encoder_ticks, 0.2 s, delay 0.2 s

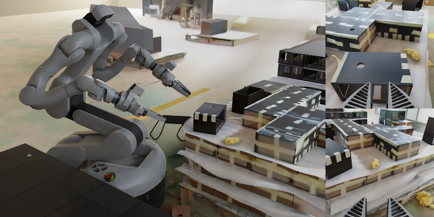R joints -94 -27 25 -158 20 -50 32, 392 -147 197, 69 52 -50, 62 -79 4, 32. L joints 89 3 -17 -172 -13 78 -4, 399 275 192, 82 0 -57, -1 -100 -2, 25. Camera 970 -1732 861, -32 88 -34, 94 34 0
975,1746,2331,248,2279,1475,2415,32,3057,2079,1860,93,1905,2939,2003,25

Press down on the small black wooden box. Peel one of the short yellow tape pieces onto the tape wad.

1154,1597,2265,356,2328,1445,2505,34,2947,2265,1715,222,1269,2953,2517,26
